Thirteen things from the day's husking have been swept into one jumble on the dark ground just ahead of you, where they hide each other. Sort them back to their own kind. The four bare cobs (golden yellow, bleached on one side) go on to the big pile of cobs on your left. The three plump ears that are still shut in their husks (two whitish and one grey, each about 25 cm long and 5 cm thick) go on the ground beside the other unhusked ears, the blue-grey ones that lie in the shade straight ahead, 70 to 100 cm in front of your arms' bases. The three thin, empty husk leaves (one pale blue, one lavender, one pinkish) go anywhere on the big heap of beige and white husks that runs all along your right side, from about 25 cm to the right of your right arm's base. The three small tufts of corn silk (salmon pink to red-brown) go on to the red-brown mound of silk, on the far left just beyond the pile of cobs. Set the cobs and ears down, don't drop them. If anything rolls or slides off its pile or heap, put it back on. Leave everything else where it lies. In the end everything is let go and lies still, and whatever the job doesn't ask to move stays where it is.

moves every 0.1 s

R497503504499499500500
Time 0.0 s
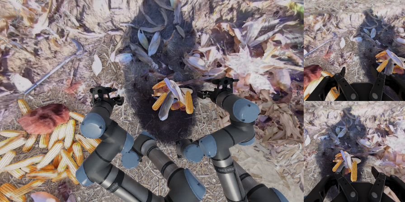C580 R587687302496588548599499510087 L455684289494586550600503507087

R487512515496497498500
R472526530491493497500
R455544547486488495500
R439563561482484493500
R426584569478480492500
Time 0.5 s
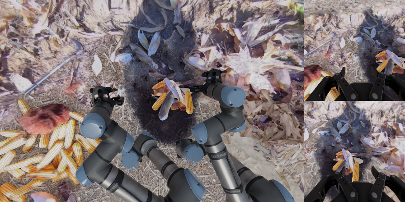C580 R577696312496592538598497519087 L455684289494586550600503507087

R439571555482484494500
R435584554480483494500
R433595551479482494500
R447578539483486496500
R445588536482485496500
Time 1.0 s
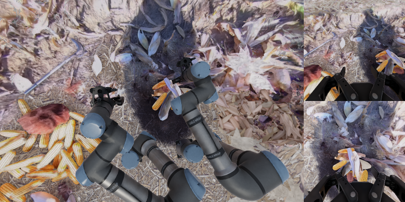C580 R558721328497598517593496537087 L455684289494586550600503507087

R448590531483486496500
R452588526484487496500
R461574519487489497500
R473552512491493498500
R484531507494495499500
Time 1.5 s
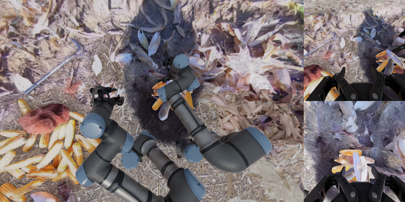C580 R545744335500600502588499548087 L455684289494586550600503507087

R491517504497498499500
R495508502
R497504501
R498501501
hold
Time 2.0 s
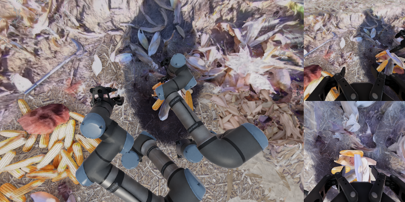C580 R544748336500600500587500549087 L455684289494586550600503507087

hold
hold
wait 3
R499504500501500498472
R498508501502500496472
R496513502504500494472
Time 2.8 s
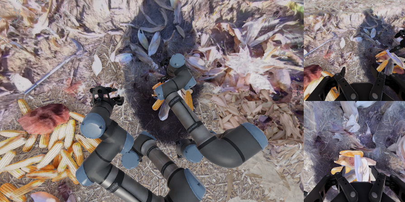C580 R543748336502600501587498549080 L455684289494586550600503507087

R496516503504500492490
R495518503505500491487
R495518504505500490500
R497520503504500493500
R499522503503500495500
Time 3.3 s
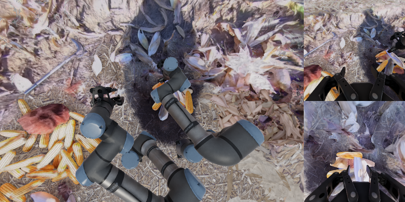C580 R542753337510599506587488548059 L455684289494586550600503507087

R501524502502500497500
R502525501
R502526501
R502524501
R502520501
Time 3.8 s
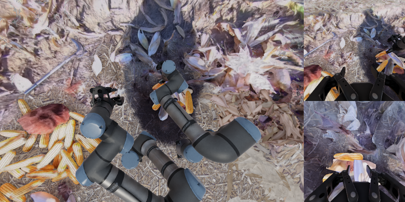C580 R542760338512599507586486548059 L455684289494586550600503507087

R502516500
R502513500
R502512500
R502511500
R502510500
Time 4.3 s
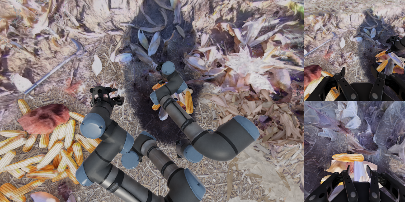C580 R543763338512599507586486548059 L455684289494586550600503507087

R502507500
R502504500
R501501500499500500491
R501500500499500500491
R501499500499500500482
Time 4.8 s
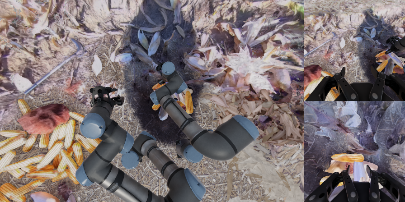C580 R543764338512599507586486548056 L455684289494586550600503507087

R500498500500500500482
R500499500500500500460
R500499500500500500460
R500499500500500500460
R500499500500500500460
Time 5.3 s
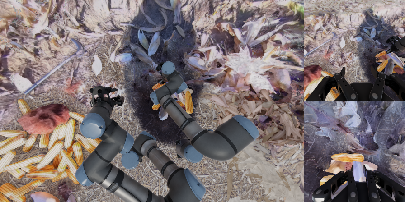C580 R543764338513599507586486548034 L455684289494586550600503507087

R500499500500500500465
R500500500500500500466
R500500500500500500466
R500500500500500500466
hold
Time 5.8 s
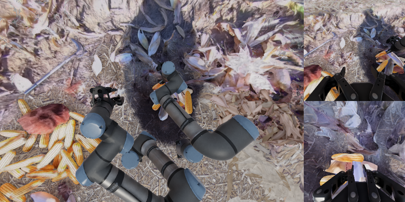C580 R543764338513599507586486548033 L455684289494586550600503507087

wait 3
R500494500
R500488500
R500482500
R500479500
R500477500
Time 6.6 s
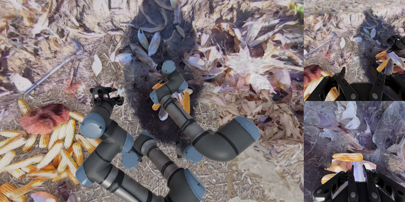C580 R543760338513599507586486548033 L455684289494586550600503507087

R500476500
R500475500
R500478500
R500478500
R500478500
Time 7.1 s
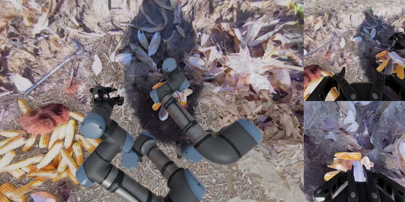C580 R543753338513599507586486548033 L455684289494586550600503507087

R500477500
R500476500
R500476500
R500479500
R500485500
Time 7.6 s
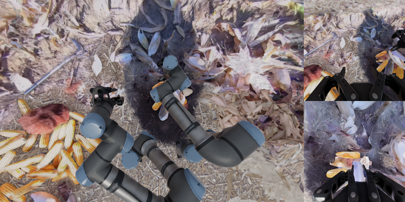C580 R543747338513599507586486548032 L455684289494586550600503507087

R500491500
R500495500
R500498500
hold
hold
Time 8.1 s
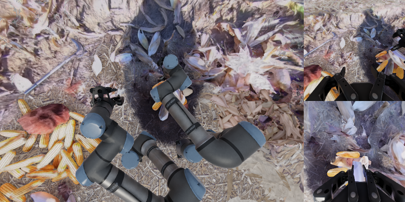C580 R543745338513599507586486548032 L455684289494586550600503507087

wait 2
R509500500
R533498500499503500490
R569495498497506501490
R611491491495511501490
R648488479493515501490
R625490479494512501490
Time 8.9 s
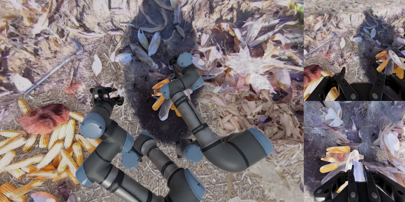C580 R566742337512599502590488542032 L455684289494586550600503507087

R643489463494515502490
R605492469495511502490
R624491451494513503490
R593493460496510502490
R611492440495513503490
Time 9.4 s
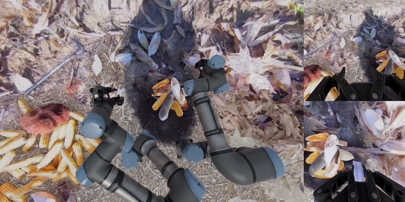C580 R602739327510599496595492530032 L455684289494586550600503507087

R620491422495515504490
R597493433496513504490
R598492420496514505490
R588493416496514505490
R578494417496513505490
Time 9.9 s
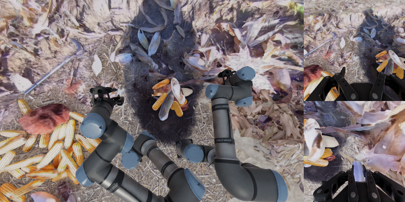C580 R633737305505599490599496517032 L455684289494586550600503507087

R561495430497510504490
R539497450498507503490
R522499470499504502490
R511500483
R505501492
